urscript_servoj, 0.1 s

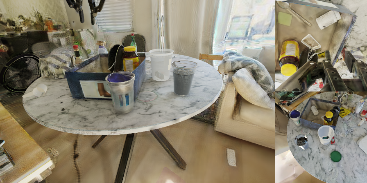R joints 10 -15 -43 -132 12 117 -75, 417 -200 291, 12 33 -94, -61 77 19, 32. Camera 101 -656 286, 68 57 -46, 61 -79 -6
servoj([0.1773, -0.2648, -0.7546, -2.3116, 0.2108, 2.0455, -1.3137])
rq_move(162)

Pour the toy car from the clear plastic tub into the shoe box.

servoj([0.2447, -0.0361, -0.8769, -2.1607, 0.4617, 2.0041, -1.6229])
rq_move(163)
